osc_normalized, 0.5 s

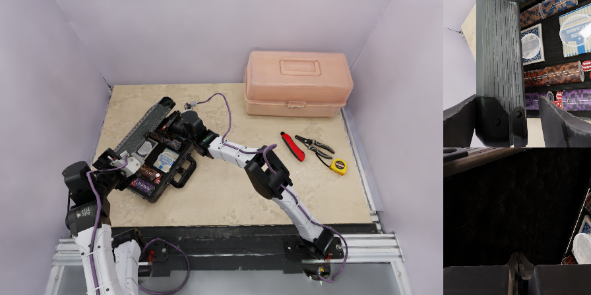R 419 270 172, 50 86 -14, -9 -11 -99, 0. L 246 339 218, 87 -18 -46, -46 -66 -60, 67. Camera -83 7 925, 47 0 -88, -1 -100 -1

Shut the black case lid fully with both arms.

[-0.024, -0.025, -0.077, -0.043, 0.031, -0.006, 1.00, -0.045, -0.066, -0.051, 0.043, -0.032, -0.009, -0.46]
